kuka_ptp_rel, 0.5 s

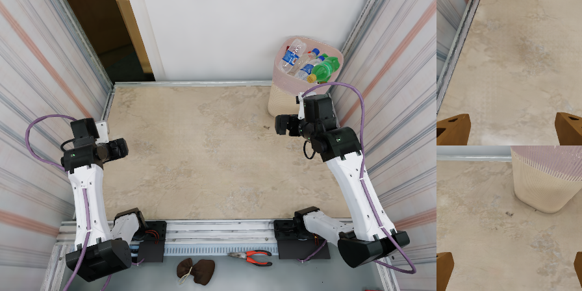R joints 16 62 76 -57 10 9, 290 -252 322, 75 3 -66, 4 -100 0, 92. L joints 18 56 62 -63 1 -1, 231 377 238, 54 17 -83, 30 -95 0, 63. Camera -166 0 962, 49 0 -87, -1 -100 -1

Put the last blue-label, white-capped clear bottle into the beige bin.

R: PTP_REL {A1 0.47, A2 0.22, A3 0.31, A4 -0.30, A5 0.88, A6 0.39}
R: GRIP(92.5)
L: GRIP(64.2)
